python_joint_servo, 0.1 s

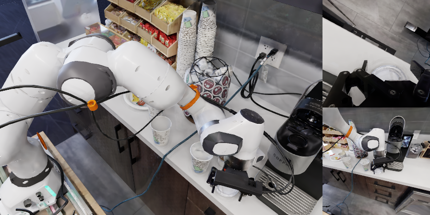R joints -37 40 -8 -95 -7 132 -68, 461 -480 35, -17 -9 -98, -50 86 1, 88. Camera 13 -649 863, 48 55 -69, 75 -66 0
arm.servo_j([-0.639, 0.701, -0.131, -1.659, -0.120, 2.299, -1.194])
arm.gripper.move(0.088)

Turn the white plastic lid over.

arm.servo_j([-0.970, 0.646, 0.120, -1.737, 0.240, 2.376, -1.641])
